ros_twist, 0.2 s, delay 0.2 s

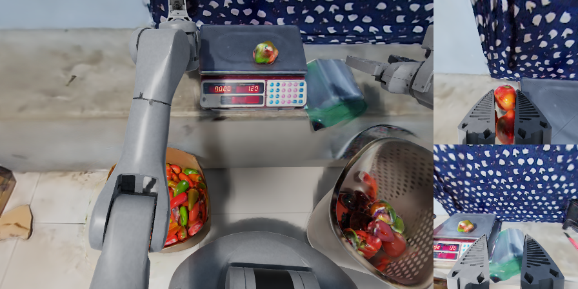R 719 -221 685, 85 11 -52, 12 -99 -2, 101. L 870 287 617, 80 17 -57, 17 -98 -5, 58. Base. Camera 237 140 1117, 46 3 -89, 6 -100 0

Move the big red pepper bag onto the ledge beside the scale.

right_twist: {linear: {x: 0.000, y: 0.000, z: 0.000}, angular: {x: 0.00, y: 0.00, z: 0.00}}
right_gripper: {position: 0.102}
left_twist: {linear: {x: -0.017, y: 0.114, z: -0.035}, angular: {x: 0.01, y: 0.01, z: 0.05}}
left_gripper: {position: 0.051}
cmd_vel: {linear: {x: 0.000, y: 0.000}, angular: {z: 0.00}}
